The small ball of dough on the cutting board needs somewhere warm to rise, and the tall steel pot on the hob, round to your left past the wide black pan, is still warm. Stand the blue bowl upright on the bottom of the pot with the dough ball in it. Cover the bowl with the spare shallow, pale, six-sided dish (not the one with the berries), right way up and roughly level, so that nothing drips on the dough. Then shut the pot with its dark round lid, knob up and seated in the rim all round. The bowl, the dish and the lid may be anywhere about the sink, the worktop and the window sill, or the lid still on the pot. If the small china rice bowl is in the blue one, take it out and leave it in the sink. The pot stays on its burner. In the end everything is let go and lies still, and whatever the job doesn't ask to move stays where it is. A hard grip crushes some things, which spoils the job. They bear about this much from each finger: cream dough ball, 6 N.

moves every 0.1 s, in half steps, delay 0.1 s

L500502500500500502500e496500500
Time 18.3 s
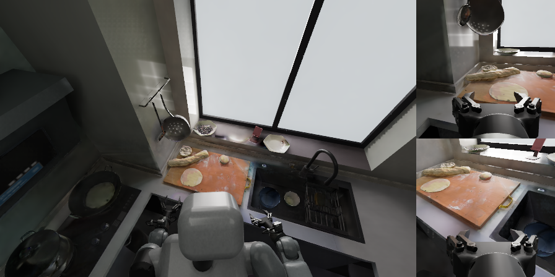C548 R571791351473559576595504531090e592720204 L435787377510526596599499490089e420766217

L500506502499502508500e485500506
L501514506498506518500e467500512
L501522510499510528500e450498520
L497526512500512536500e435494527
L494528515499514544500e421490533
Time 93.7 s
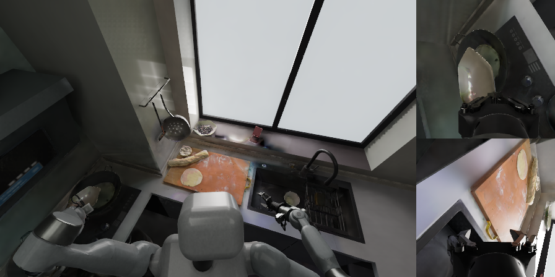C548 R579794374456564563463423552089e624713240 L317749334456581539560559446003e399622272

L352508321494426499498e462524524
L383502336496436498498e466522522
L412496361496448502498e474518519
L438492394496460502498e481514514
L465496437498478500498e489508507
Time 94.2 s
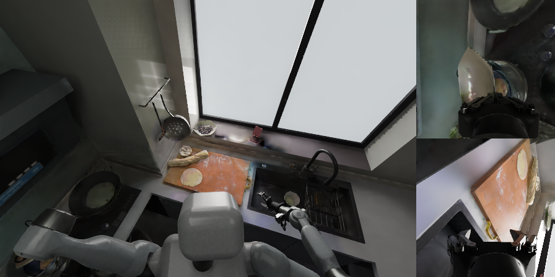C548 R579794374456564563463423552089e624713240 L287751293444582506582557488003e391627277

L483496476500492502498e494504505
L495498492
hold
hold
hold
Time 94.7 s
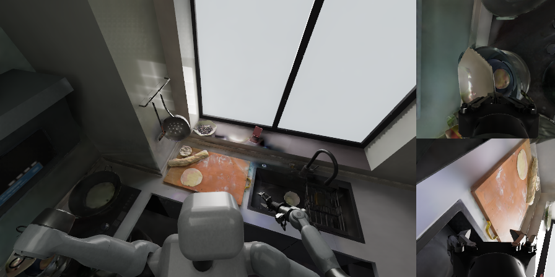C548 R579794374456564563463423552089e624713240 L284751288443582502582557493003e389628278

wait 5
L492518497
L483538496498500500498
L485552494
L488548497496500500498
L492544501
L498544504
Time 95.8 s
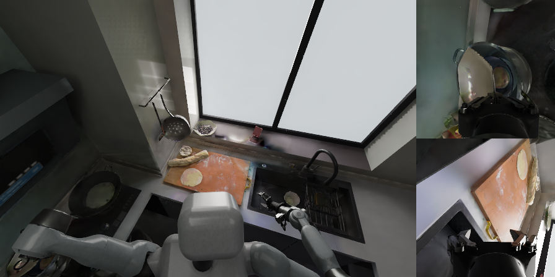C548 R579794374456564563463423552089e624713240 L281760287443582500582557493003e383633279

L500544502
L500544502
L500534502
L500522504
L498518504
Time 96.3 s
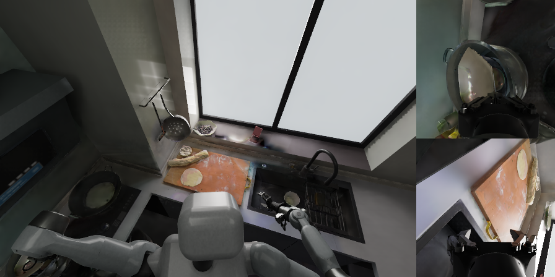C548 R579794374456564563463423552089e624713240 L281770287443582500582557492003e378638280

L498520502
L500512502500500498514
L500504502500500498511
L500502502500500500508
L502504502
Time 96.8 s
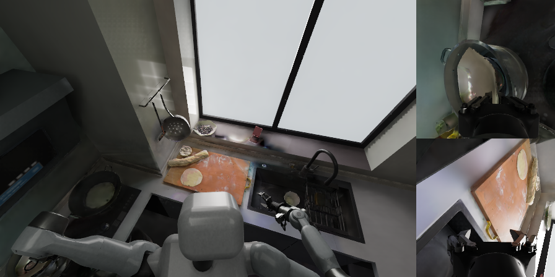C548 R579794374456564563463423552089e624713240 L280772287443582500582557492013e376640280

L504504502
L504506502
L504504502
L500508502503498490500
L498512502504496483500
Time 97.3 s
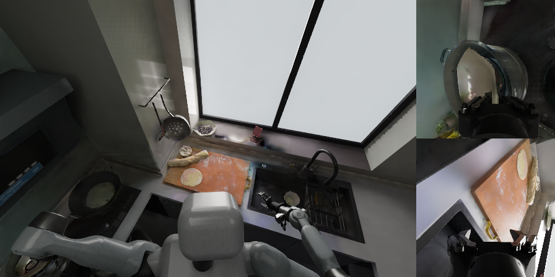C548 R579794374456564563463423552089e624713240 L281773287444583500583556492013e376640280

L488506503506494483500
L488506501504494483500
L490504499502498484500
L496502500502500482500
L498500498500500482500
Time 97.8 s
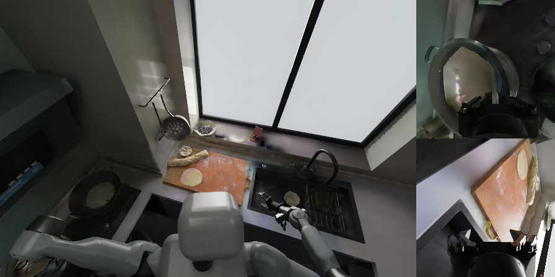C548 R579794374456564563463423552089e624713240 L282777287460592501592540497013e372644279

L498500498500500482500
L502500500500500482500
L504498500500500482500
L504478502499500490500
L504460502
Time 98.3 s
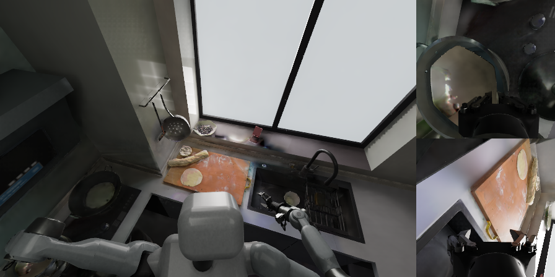C548 R579794374456564563463423552089e624713240 L284777287476597500597524497013e370646278

L504446502
L510446497
L506424497500500500540
L502402498502500500540
L496434498502500502540
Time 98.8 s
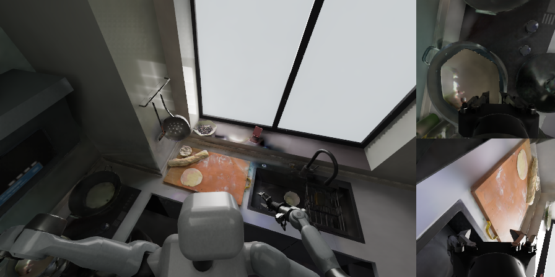C548 R579794374456564563463423552089e624713240 L286761287477597500597523496033e376640279

L496478496500500502536
L504506498500500498524
L502504498500500500512
hold
hold
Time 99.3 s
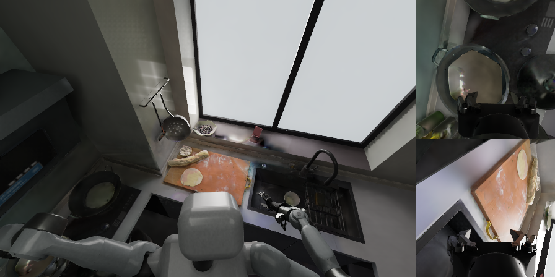C548 R579794374456564563463423552089e624713240 L285756287476597501597524496077e379637278

hold
hold
L526500495510486501500
L551502490520474502500
L568510482524470501500
L572518482524470499500
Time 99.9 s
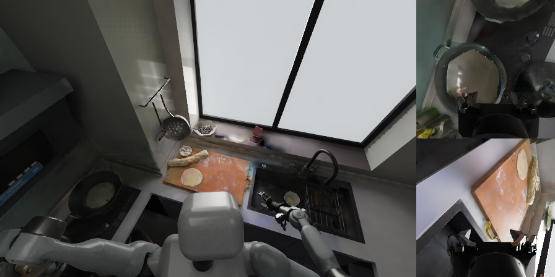C548 R579794374456564563463423552089e624713240 L290755286474596507596526510077e383633273

L572526482524470499500
L570532482524470499500
L573540484524470499500
L571542486524472501500
L549530493516484498500
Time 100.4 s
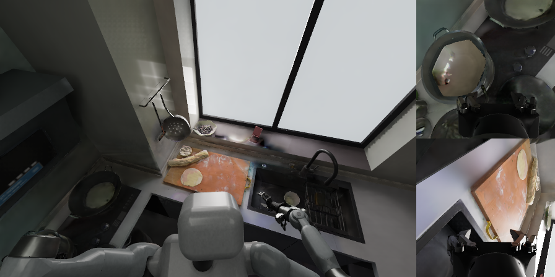C548 R579794374456564563463423552089e624713240 L306761282467592520589522541077e390628261

L547534493514484498500
L546538493520478502500
L551540490516482498500
L547542491514482498500
L547548493518478500500
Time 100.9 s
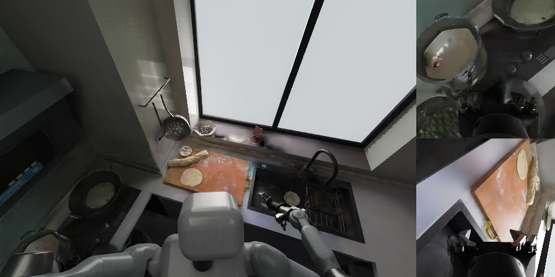C548 R579794374456564563463423552089e624713240 L316770280462588528580516557077e392628252

L551550490516482498500
L547550493514482498500
L546554493516480500500
L551558492516482498500
L534536494510488499500
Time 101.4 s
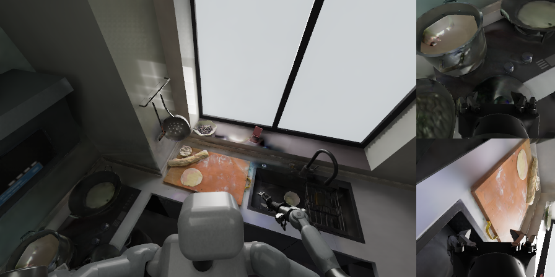C548 R579794374456564563463423552089e624713240 L327782278456583533569508572077e387634245

L524528497508490499500
L520528498508490501500
L526532495508492499500
L522526496506494499500
L516522496504494500500
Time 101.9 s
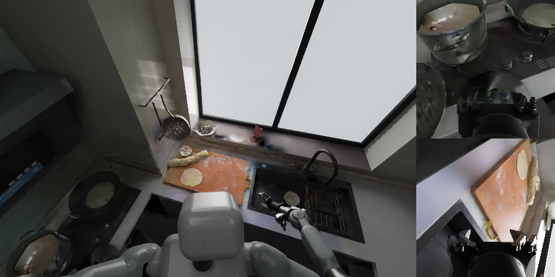C548 R579794374456564563463423552089e624713240 L332789277452580535562503578077e382640241

L514518500504494498500
L512514501504496498500
L510514499504496500500
L510514499
L512514499504496500500e495518476
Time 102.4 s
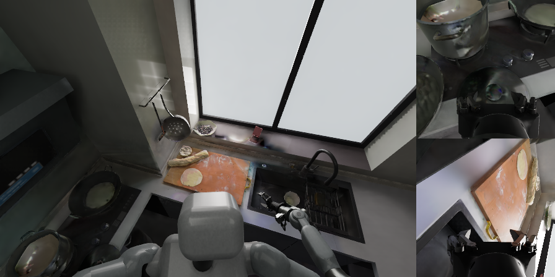C548 R579794374456564563463423552089e624713240 L335793276451580536559500581077e379643240

L506508501e501514474
L504504502
hold
hold
hold
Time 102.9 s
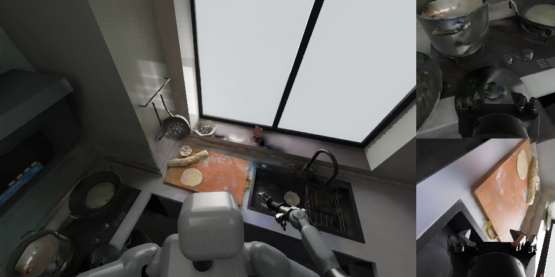C548 R579794374456564563463423552089e624713240 L336794276450579536558499582077e378646237

hold
L492530503
L483556508
L481556510
L479542508
L479536506e480540486
L485522506e492528481
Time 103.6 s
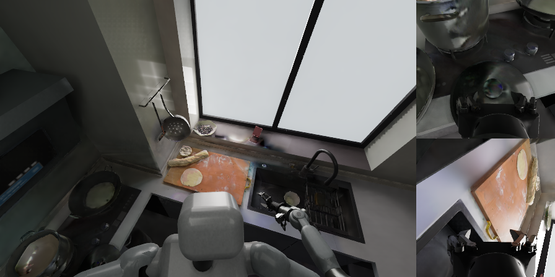C548 R579794374456564563463423552089e624713240 L333805278451579536558499581077e371656238

L487518506
L487520507
L487520507
L490512503
L492510503e500514486
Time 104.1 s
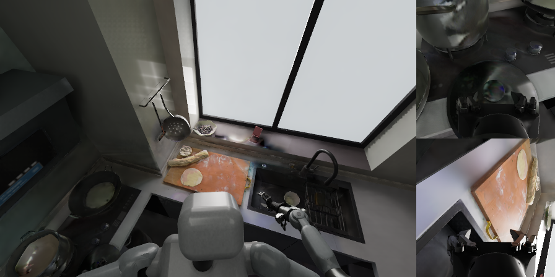C548 R579794374456564563463423552089e624713240 L330810280451579536558499581077e368661237

L490512503e500516484
L489510505
L490512505
L492514505
L492508503
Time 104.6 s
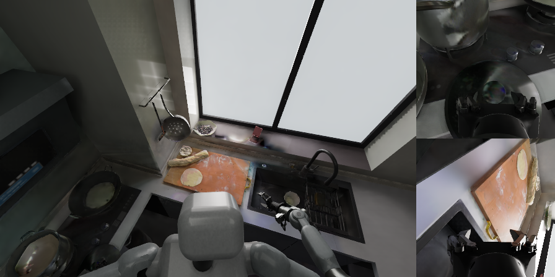C548 R579794374456564563463423552089e624713240 L328812281451579536558499582077e367664235

L494502501
hold
hold
hold
L498502502500500500460
L498502502500500500460
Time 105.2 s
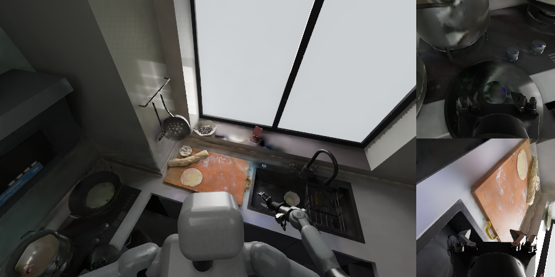C548 R579794374456564563463423552089e624713240 L328813281450579536558499582072e367665235

L500500502500500500460
L500500502500500500460
L500500502500500500460
L500500502500500500460
L502468500
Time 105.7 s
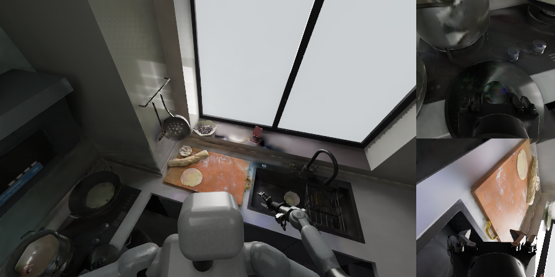C548 R579794374456564563463423552089e624713240 L328813281450579536558499582050e368664235

L504436500
L510406501
L523398504
L529390505
L525388503
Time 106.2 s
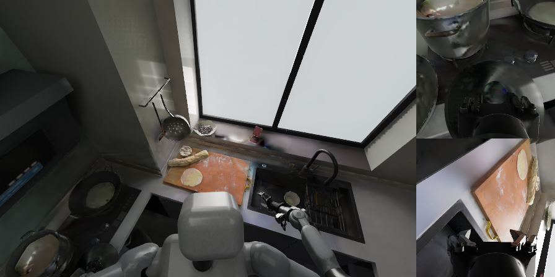C548 R579794374456564563463423552089e624713240 L331795280451580535557499582050e380650230

L514384502
L506382503
L498380504
L496382504
L494382505
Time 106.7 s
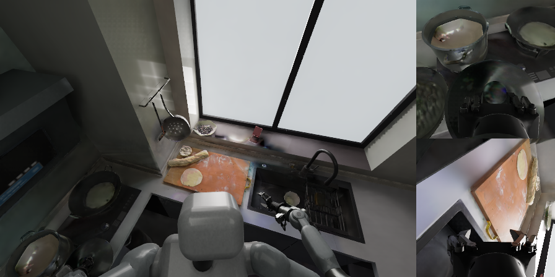C548 R579794374456564563463423552089e624713240 L335767280452580536557498582050e407630229

L494382503
L492426503
L488472501e518488518
L494496501e500494514
L494496499
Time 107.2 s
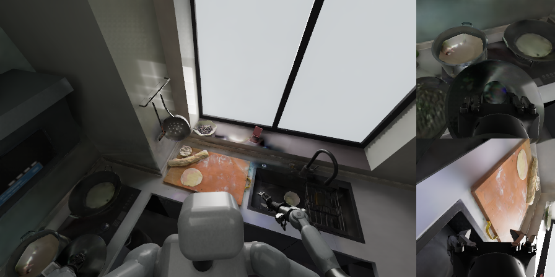C548 R579794374456564563463423552089e624713240 L335750280451580536558499582050e424622233

L494494499
L494494499
L494494499
L496496498
hold
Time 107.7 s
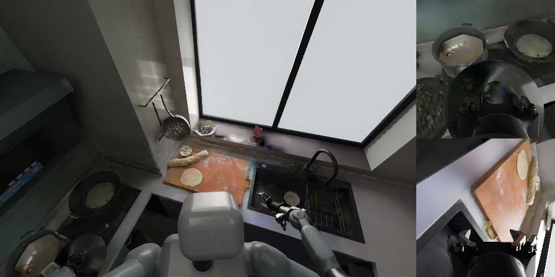C548 R579794374456564563463423552089e624713240 L334749280451579536558499582050e424622233

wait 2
L470500503500498498490
L440500507500494498490
L423498511498494498490
L425498510498494498490
L425498510498494498490
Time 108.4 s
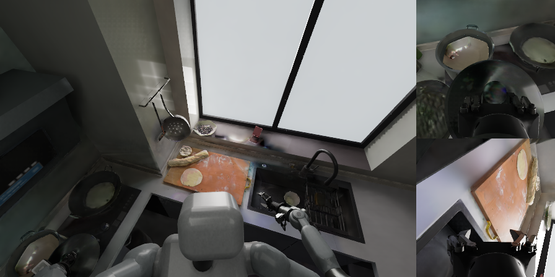C548 R579794374456564563463423552089e624713240 L323750281451580534554498584050e415623235

L424498508498494498490
L423498511498494498490
L423498511498494498490
L423498511498494496490
L423496511498492496490
